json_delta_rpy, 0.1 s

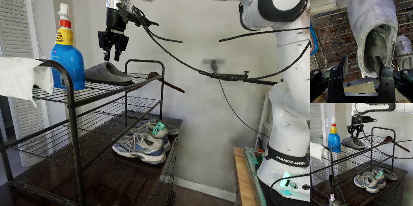R 681 136 422, 21 -4 -98, -16 -99 0, 50. Camera 276 681 434, 35 -90 -28, -93 -37 5

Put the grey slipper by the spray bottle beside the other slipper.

{"arm": {"position": {"x": 1.9, "y": -0.3, "z": -10.3}}}
